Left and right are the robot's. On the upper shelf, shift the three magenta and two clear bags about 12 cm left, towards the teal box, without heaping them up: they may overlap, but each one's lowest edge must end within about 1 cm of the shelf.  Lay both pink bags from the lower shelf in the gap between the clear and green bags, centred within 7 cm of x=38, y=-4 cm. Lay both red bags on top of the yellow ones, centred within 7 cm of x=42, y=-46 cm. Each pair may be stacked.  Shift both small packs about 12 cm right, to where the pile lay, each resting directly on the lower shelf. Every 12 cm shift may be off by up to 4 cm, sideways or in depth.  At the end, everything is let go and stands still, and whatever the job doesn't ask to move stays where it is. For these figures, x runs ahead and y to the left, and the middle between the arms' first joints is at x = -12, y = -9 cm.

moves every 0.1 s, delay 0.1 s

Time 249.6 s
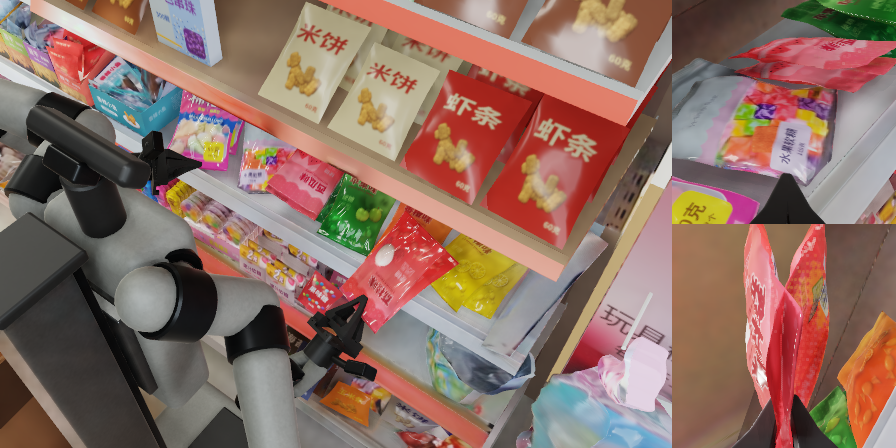C550 R516754420564453561550586513005e484730322 L431746493594521527519534408000e343671462

R555470515494499507496
R553474516494497509496
R548483512493496514496e440533481
R552502507490498522496e464524495
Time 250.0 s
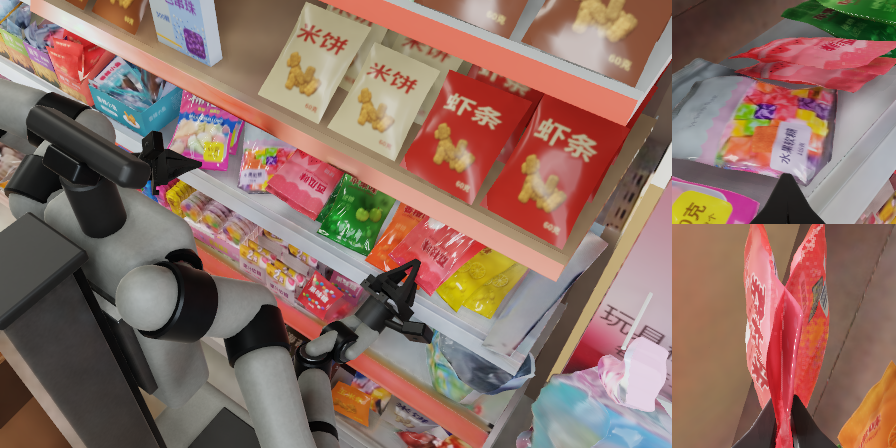C550 R538742429565464567541591508005e490726322 L431746493594521527519534408000e343671462

R554505512492498523496
R533507517495496517496
R521508512496498511496e504511514
R511515510496498510496e495516513
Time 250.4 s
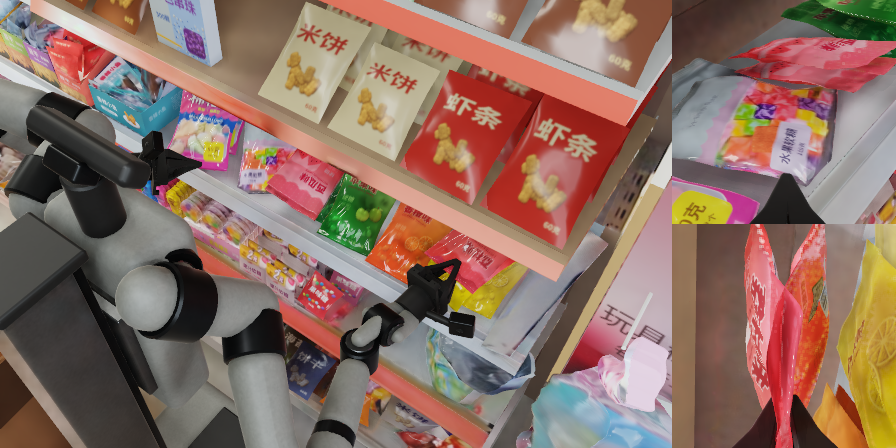C550 R555747433569494572512599497005e485731322 L431746493594521527519534408000e343671462

R510516507497500509496
R508507503498500504496
R503499502e498505504
Re495505503
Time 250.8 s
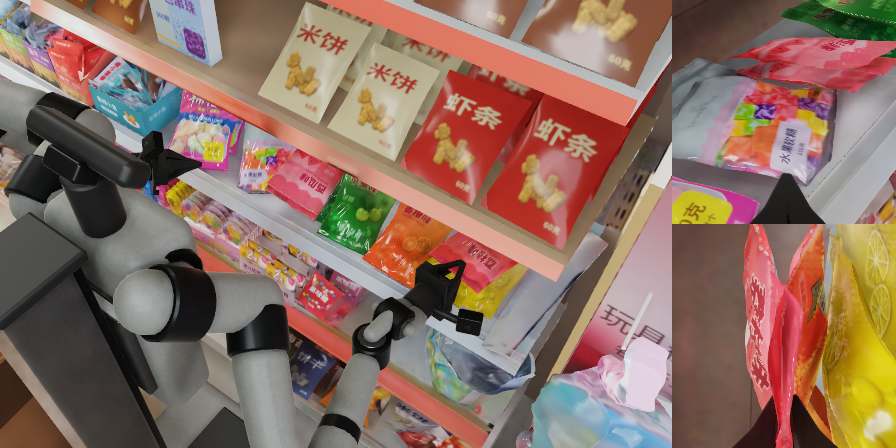C550 R558752436568503573503600493005e485735326 L431746493594521527519534408000e343671462

hold
R502499499
R502499500
R502499500
hold
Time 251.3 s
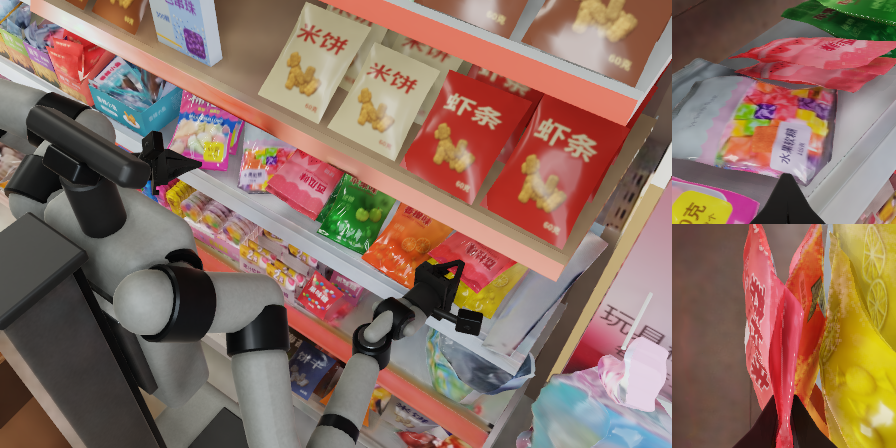C550 R557752436568504573502600493005e484736326 L431746493594521527519534408000e343671462

hold
hold
hold
R500500500500500500534
R500500500500500500534
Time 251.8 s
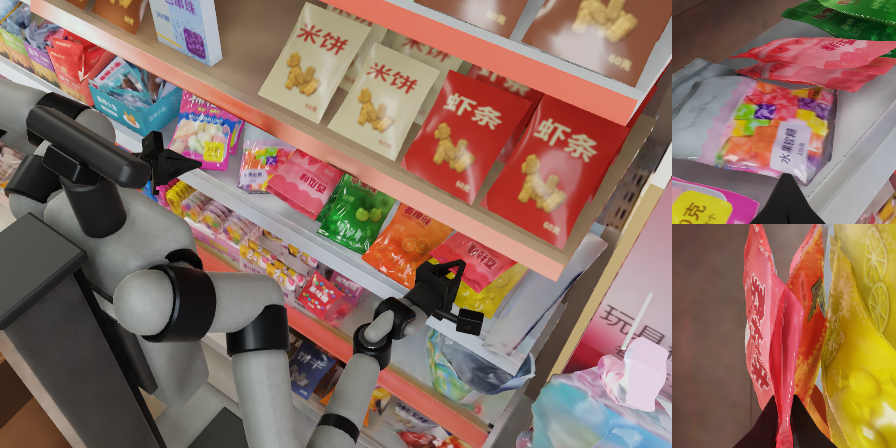C550 R558752436568504573503600493009e484736326 L431746493594521527519534408000e343671462

R500500500500500500525
R500501500500500500506
hold
hold
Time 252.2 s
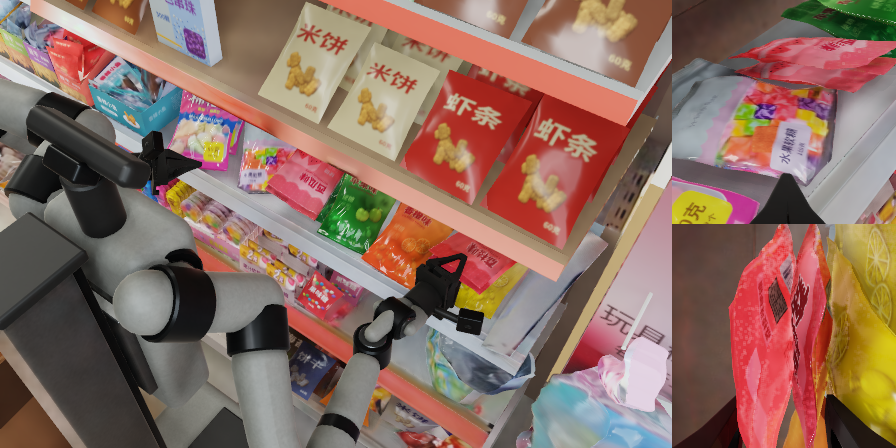C550 R558751436568503573503600493037e483736326 L431746493594521527519534408000e343671462

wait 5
R491500491501499500500
R482500481501497499500
R474504474502495499500e452508483
R471508473501493499500e445510486
R465508469497487488500
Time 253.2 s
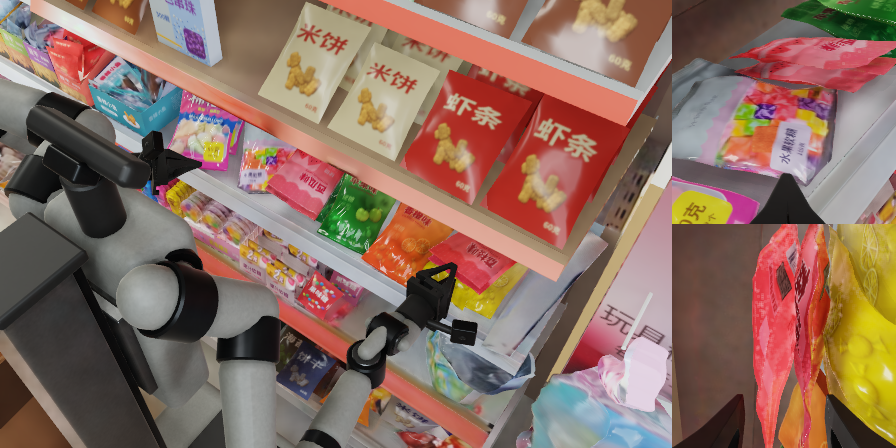C550 R552752429563501577506600494037e472737322 L431746493594521527519534408000e343671462

R458507469492479478500
R455525472485477472500e427526528
R462537474484479468500e445521532
R466545488481480466500
